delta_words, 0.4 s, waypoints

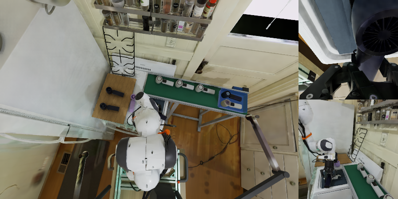R 74 1094 212, 44 87 -22, 44 1 90, 39. Camera 1152, -1 95 31, 100 1 0

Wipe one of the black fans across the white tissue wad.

R left 1 down 3 away 1 tipaway 0 close 39
